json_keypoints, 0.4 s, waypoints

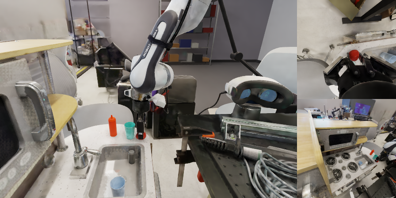R 499 -310 21, 0 16 -99, 6 98 16, 40. Camera 478 283 447, -2 -92 -39, -100 2 0
{"arm": {"points": [499.3, -330.1, 139.0, 497.7, -339.7, 15.7, 501.3, -281.1, 25.5]}}

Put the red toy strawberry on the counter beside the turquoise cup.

{"arm": {"points": [499.5, -329.4, 138.9, 497.0, -350.6, 13.7, 502.0, -268.5, 27.5]}}
